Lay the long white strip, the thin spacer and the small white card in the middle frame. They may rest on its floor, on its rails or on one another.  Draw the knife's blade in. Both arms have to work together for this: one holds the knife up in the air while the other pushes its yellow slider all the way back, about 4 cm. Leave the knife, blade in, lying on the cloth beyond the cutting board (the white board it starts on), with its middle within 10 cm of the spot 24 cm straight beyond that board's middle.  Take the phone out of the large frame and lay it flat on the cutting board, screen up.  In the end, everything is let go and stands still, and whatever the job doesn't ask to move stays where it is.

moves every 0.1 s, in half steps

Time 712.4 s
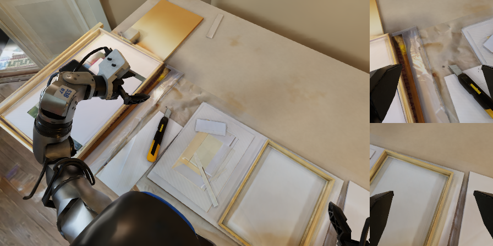C566 R583609253519562576597501475082e557601194 L473616332566559546556502417082e426609284

R483506507500496500500
R464510512499490498500
R426520525499480498489
R400526533498474497489
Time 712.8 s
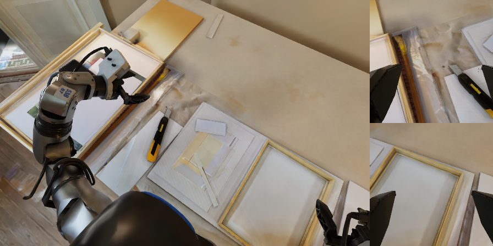C566 R576612256515562577598500481075e557605195 L473616332566559546556502417082e426609284

R373538541497468499484
R361542544497464499489
R352550545498460501486
R353552547499460503490
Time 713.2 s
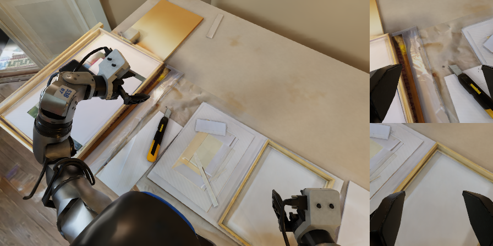C566 R554620263501563577600497501057e557609197 L473616332566559546556502417082e426609284

R358556546501464504488e503496508
R358560546501464504492e506500527
R364562545501466504493
R367566545502468506500
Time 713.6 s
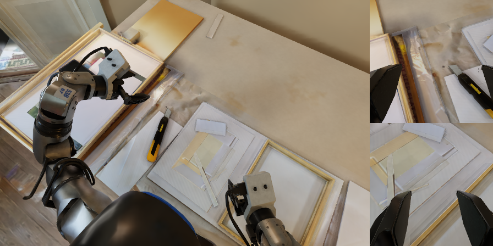C566 R530629271482562577597499523045e557612203 L473616332566559546556502417082e426609284

R391566534498474504500
R410560526498478501500
R440542518499486498500
R458530516499490498500
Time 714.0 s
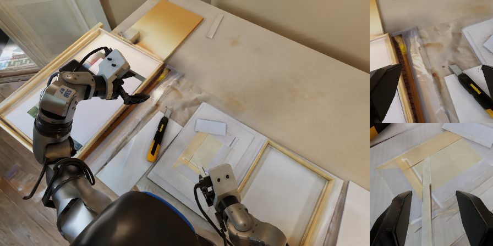C566 R514638276471561573594502535045e554621214 L473616332566559546556502417082e426609284

R479516509
R491506504
hold
R497498502
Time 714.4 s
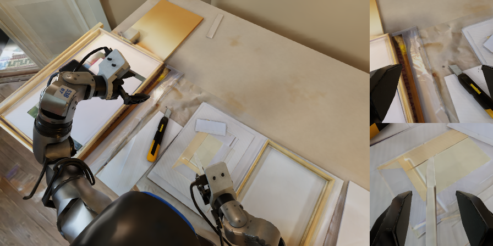C566 R513639277471562573593502536045e553622216 L473616332566559546556502417082e426609284

R496500501
R496500501
hold
hold
R497504502502500499493
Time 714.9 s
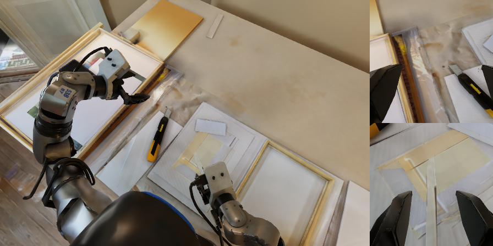C566 R513640277471562573593501536045e553622216 L473616332566559546556502417082e426609284

R497510502502500499493
R497512502500500500495
R497516502500500500495
R497516502
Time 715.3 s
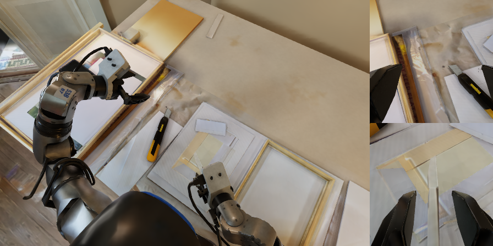C566 R512641277471562573593500537036e552624216 L473616332566559546556502417082e426609284

R499516503
R499516503
R499516503
R498514501
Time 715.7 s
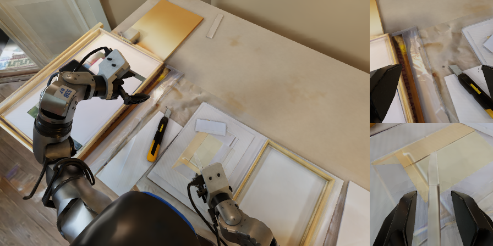C566 R512644278471562573593500536035e551626215 L473616332566559546556502417082e426609284

R498514501
R498516501
R500514500
R500514500
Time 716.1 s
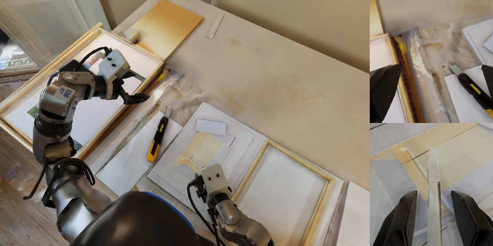C566 R512647278471562573593500536035e550627214 L473616332566559546556502417082e426609284

R500516500
R500516500
R500516500
R501522497
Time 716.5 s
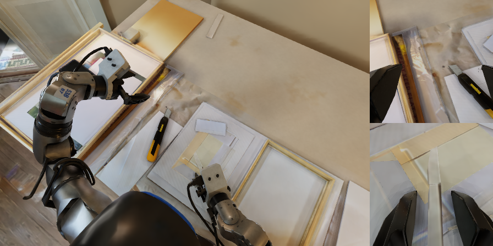C566 R512648279471560575593500536035e550627213 L473616332566559546556502417082e426609284

R500500500500500500500
R500500500500500500500
hold
hold
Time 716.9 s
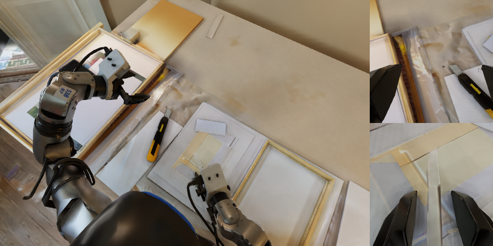C566 R512648279471559575593500536035e549627213 L473616332566559546556502417082e426609284

R499502498498500501465
R499504498498500501465
R501504497498500501480
R501504497500500500484
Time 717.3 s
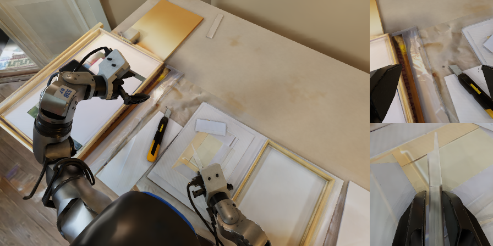C566 R511648279470559575593501536016e549628212 L473616332566559546556502417082e426609284

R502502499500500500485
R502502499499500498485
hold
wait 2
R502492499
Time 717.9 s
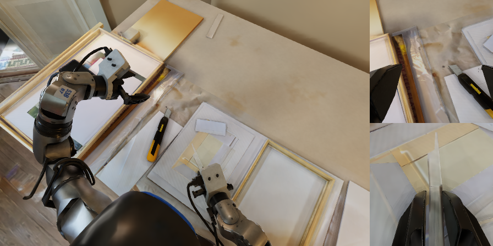C566 R511648279470559575593500536016e549628212 L473616332566559546556502417082e426609284

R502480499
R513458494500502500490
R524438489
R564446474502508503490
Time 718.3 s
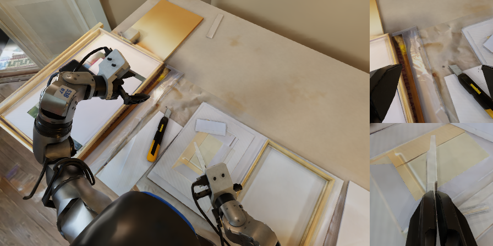C566 R516642277474562574594499534001e552623211 L473616332566559546556502417082e426609284

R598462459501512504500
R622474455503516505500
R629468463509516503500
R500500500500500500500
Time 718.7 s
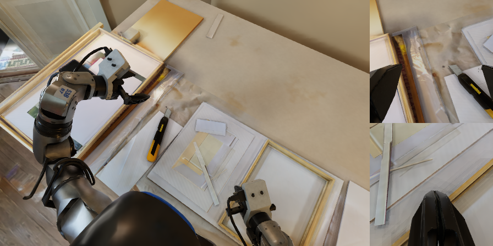C566 R534642267478566572597504526000e554614194 L473616332566559546556502417082e426609284

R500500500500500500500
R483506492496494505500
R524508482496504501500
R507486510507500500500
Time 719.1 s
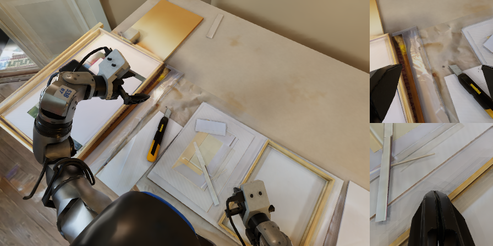C566 R533644266477567570596505526000e554614194 L473616332566559546556502417082e426609284

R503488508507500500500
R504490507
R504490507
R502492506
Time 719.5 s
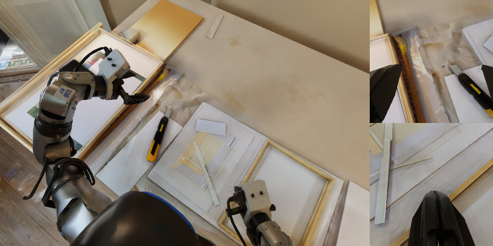C566 R534643267478566572596504526000e554614194 L473616332566559546556502417082e426609284

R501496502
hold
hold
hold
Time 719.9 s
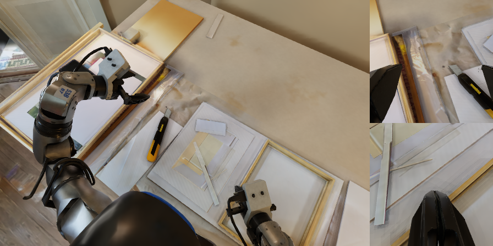C566 R534642267478565573596504526000e554614194 L473616332566559546556502417082e426609284

hold
R498486504500500500514
R496472508500500500506
R487460506493492500527
R482458502487482499524
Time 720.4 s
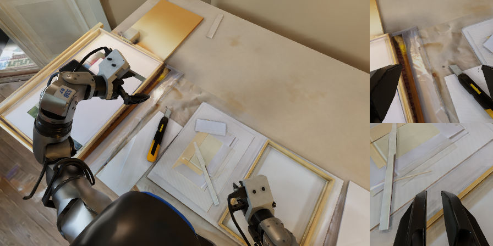C566 R534636269477565573596501529021e556611198 L473616332566559546556502417082e426609284

R478472493479462494517
R476490482471444493500
R481500479470436487500
R491504482471436481500
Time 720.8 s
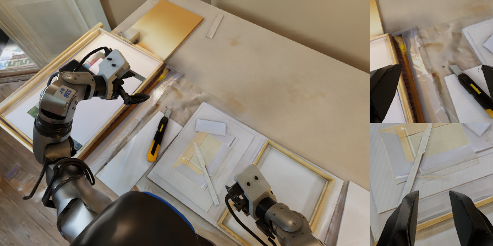C566 R528631267459575552579501561031e559603207 L473616332566559546556502417082e426609284

R491506482473434477500
R493504486477432477500
R494506487481432474505
R495506489482432473505
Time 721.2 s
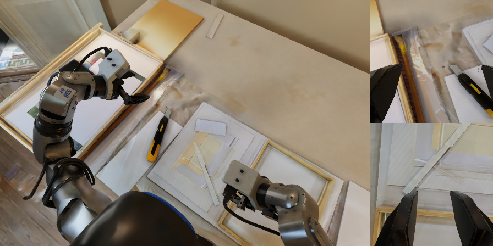C566 R526630265454586524546500589034e560596215 L473616332566559546556502417082e426609284

R493506490487430473500
R496504493490430473500
R497504495494428473500
R496504498498428472500
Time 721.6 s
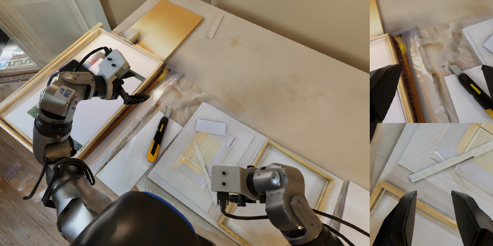C566 R525630263463593501503501600035e559593223 L473616332566559546556502417082e426609284

R497504499503428472505
R497504502506428472505e487474530
R498504504509428475500e488470525
R497506502509428475500
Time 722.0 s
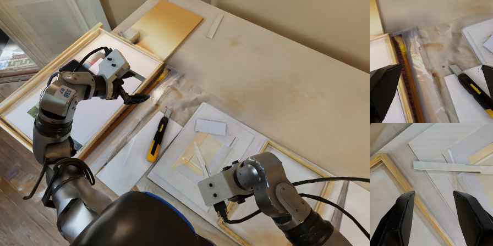C566 R525630263480598492460500591039e557590228 L473616332566559546556502417082e426609284

R494510502512428478500
R494508506514426478500
R494508506518426481500
R494508509521424481500e492480510
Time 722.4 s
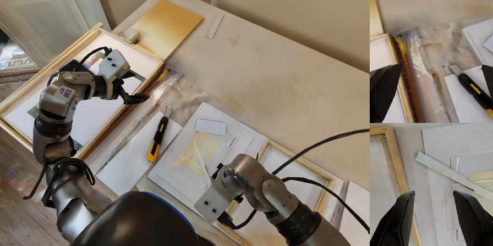C566 R524632263495600495424499565039e556589231 L473616332566559546556502417082e426609284

R494510509523426485500e495476503
R494512506523426487500
R493518504522426490500
R493516507524426493500
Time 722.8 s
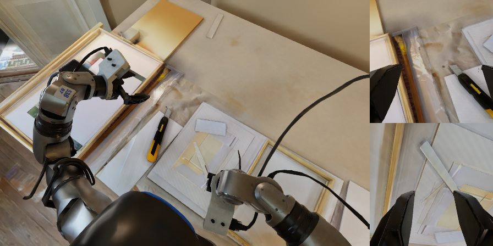C566 R523635264501600509403499525039e556588231 L473616332566559546556502417082e426609284

R492516510527426497500
R491516511528428498500e506508491
R493514512526436499500e504508492
R494512509522446500500
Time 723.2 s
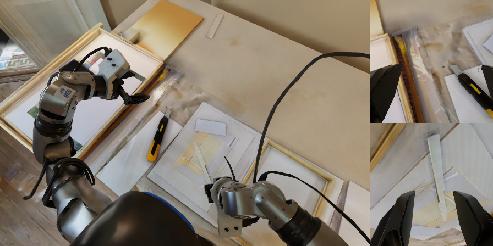C566 R523638266495597523401498488039e557590229 L473616332566559546556502417082e426609284

R494508506513460501500
R496502508510472501500
R497500507506486501500
R497498507504494502500
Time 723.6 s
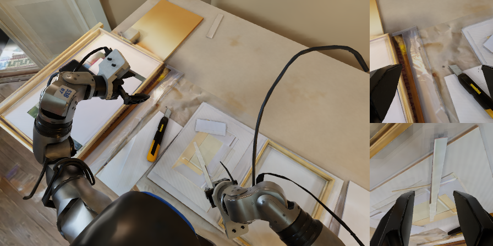C566 R522640266490596527405499468039e557593228 L473617332566559546556502417082e426609284

R497496507
R496496505
R498498504
R498498504
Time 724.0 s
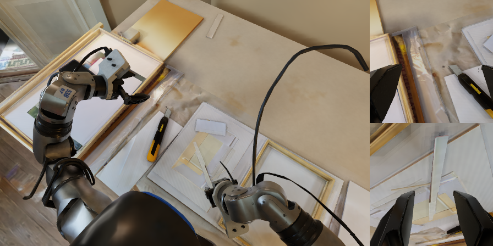C566 R522640267489596527406499467039e557593228 L473617332566559546556502417082e426609284

R498498504
hold
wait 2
R497504499
R497510499502500499500
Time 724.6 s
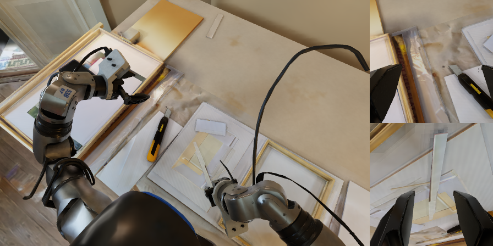C566 R522640267489595528405498468039e557593228 L473617332566559546556502417082e426609284

R498514497
R499516496502500499495
R499516496504502499495
R498514497
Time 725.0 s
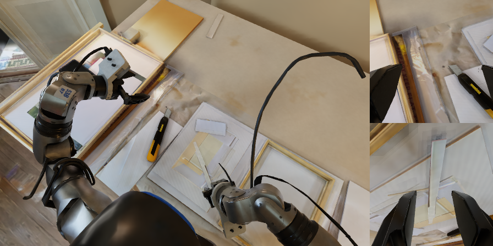C566 R521643266488595529405498468036e558595228 L473617332566559546556502417082e426609284

R498514497
R501514497
R501516497
R501516497502500499500
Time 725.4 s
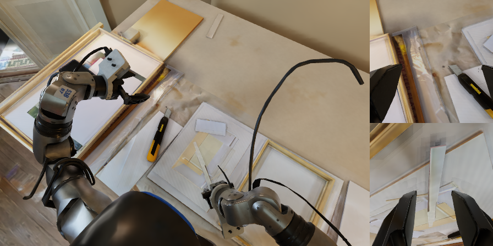C566 R521645266489595530405499469035e558597227 L473617332566559546556502417082e426609284

R501518497
R498514497
R499514498
R499516498
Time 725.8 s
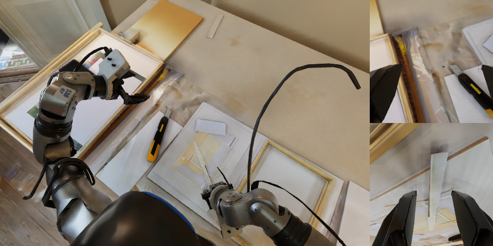C566 R521647266489594531405499469035e558599227 L473617332566559546556502417082e426609284

R501518497
R501518497
R501518497
R500500500500500500500
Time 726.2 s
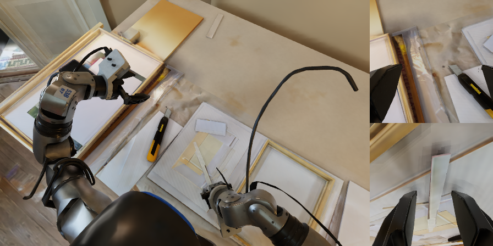C566 R521648267489594533405500469035e558601227 L473617332566559546556502417082e426609284

R500500500500500500500
hold
hold
R499502496498500501465
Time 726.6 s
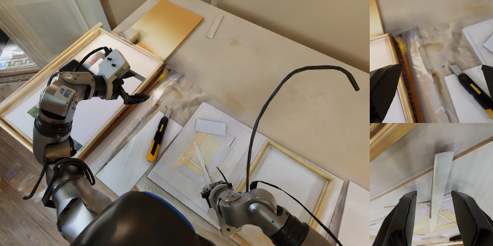C566 R521648268490594533405501469028e558600227 L473617332566559546556502417082e426609284

R499504496498500501465
R501504497498500501479
R501504497500500500487
R501502497499500498487
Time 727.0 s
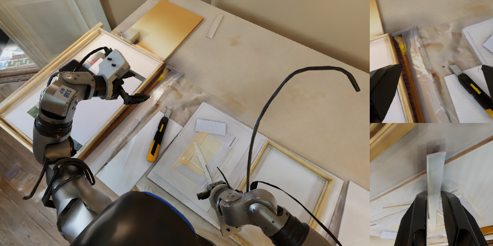C566 R521648267489594533405500469014e558601227 L473617332566559546556502417082e426609284

R499502496499500498487
R501504497
hold
hold
R499492498
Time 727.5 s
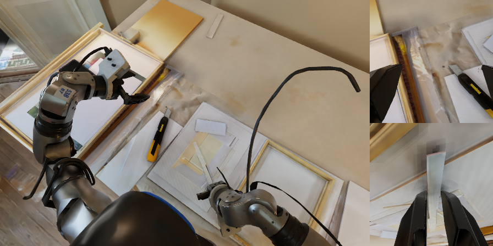C566 R521648267490594534405501470014e558600227 L473617332566559546556502417082e426609284

R499482498
R501458497
R504438499
R539440483499514503490
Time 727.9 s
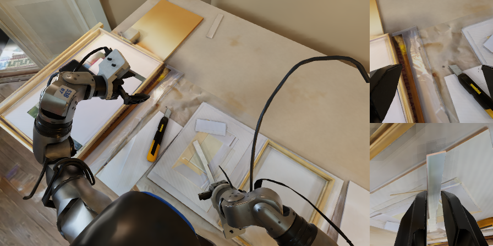C566 R523642266491594532405502470014e558595224 L473617332566559546556502417082e426609284

R573452469501528504490
R603468456501538504490
R610478453501538504490
R620486454503540501490
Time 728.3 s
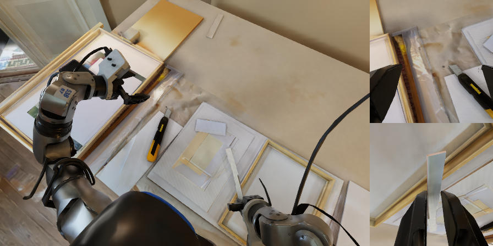C566 R541638256496595530400498494014e559589208 L473617332566559546556502417082e426609284

R630488457505542497490
R624492463505540497490
R622492467507538496490
R602502476507532496490
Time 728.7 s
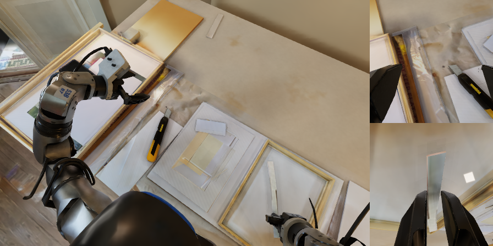C566 R560639247502596529402497519014e556586196 L473617332566559546556502417082e426609284

R585508480506526494490
R553520493506514494490
R535528498504508495490
R519530504504504495490
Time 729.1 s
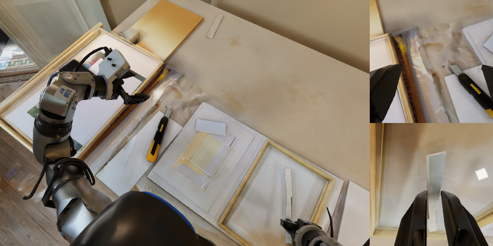C566 R568644244506595529404497527014e555586195 L473617332566559546556502417082e426609284

R513526506504502495490
R511512505504502495490
R509504503
R508500502
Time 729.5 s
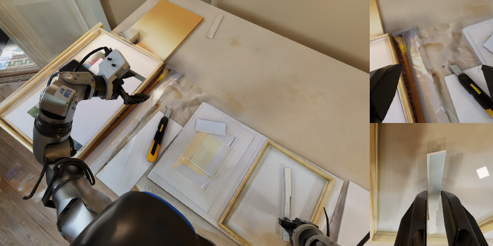C566 R568647245506595531404497527014e555587195 L473617332566559546556502417082e426609284

R507498500
R507498500
R507498500
R507498500
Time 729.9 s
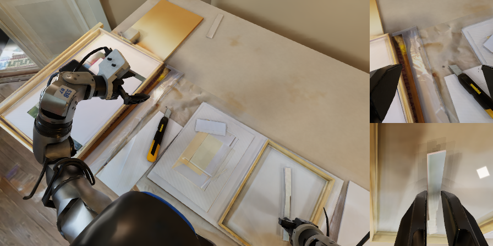C566 R569647245506595531404498527014e556587195 L473617332566559546556502417082e426609284

R507498500
R504498499
R503498501
hold
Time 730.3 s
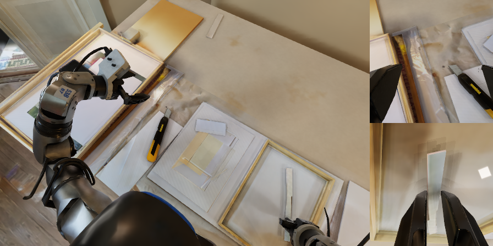C566 R569647245508595531404499528014e555587195 L473617332566559546556502417082e426609284

hold
hold
hold
R498498501500500500515
R500498500500500500515
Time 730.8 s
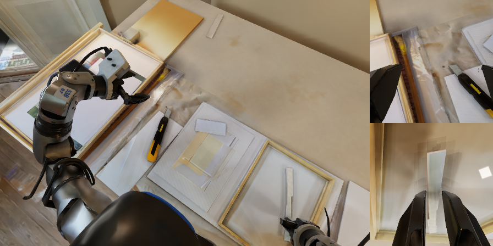C566 R570647245508595531404499528021e555587195 L473617332566559546556502417082e426609284

R500498500500500500512
hold
hold
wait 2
R498482501
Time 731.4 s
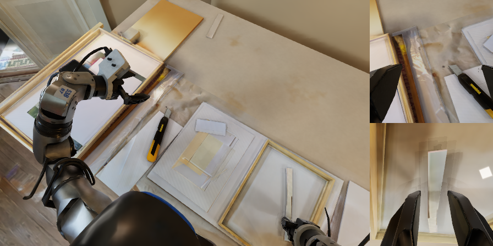C566 R570646245508595531404500528027e556587195 L473617332566559546556502417082e426609284

R498464501
R476456514493502512500
R450458526486502522500
R410480545474510534507
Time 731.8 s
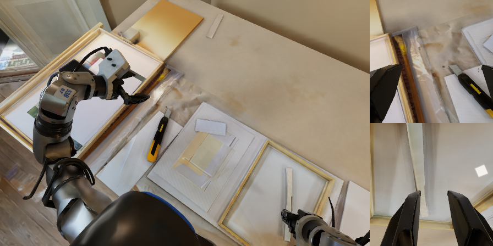C566 R565638251504596529404496528029e557588201 L473617332566559546556502417082e426609284

R386504552463518539507
R371520559456536539508
R378526559451550530505
R390526559451564520500
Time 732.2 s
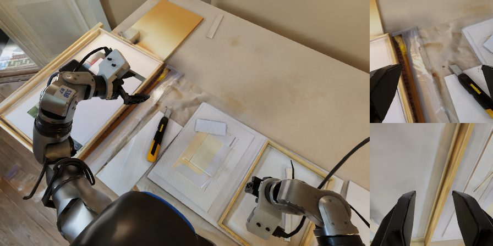C566 R543639264489599509413486547037e559589220 L473617332566559546556502417082e426609284

R399522562451568513500
R424514555459566508500
R441508549467558505500
R464504533477544501500
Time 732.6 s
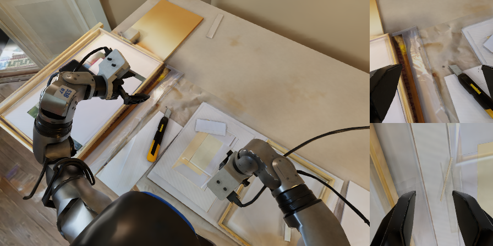C566 R530641273484598492433495574037e554590236 L473617332566559546556502417082e426609284

R473500525484530501500
R489498512491516501500e483484521
R494498506496506501500e489482509
hold
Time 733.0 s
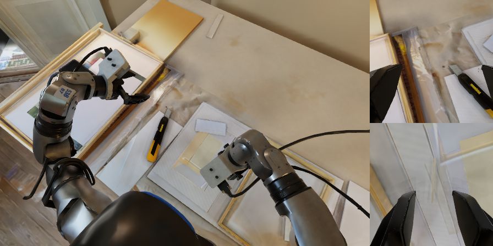C566 R527641276482598487443501582037e550589240 L473617332566559546556502417082e426609284

R497502499
R494498502
R494498502
R497498502
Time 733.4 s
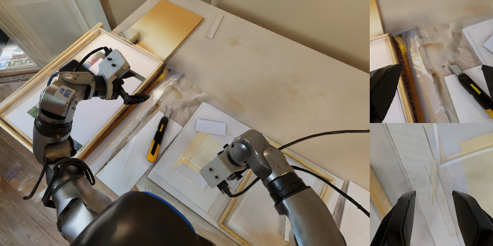C566 R526641276482597486443501582037e550589240 L473616332566559546556502417082e426609284

hold
hold
hold
hold
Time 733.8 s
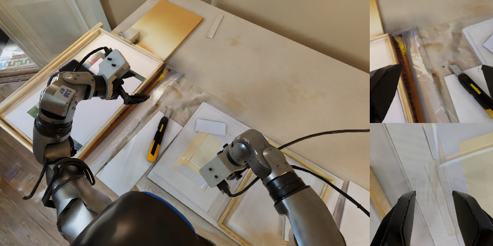C566 R526641276482598487442501582037e550589241 L473616332566559546556502417082e426609284

R499506498500502500486
R499512498500504500486
R499514498500504500492
R502518499499504498491
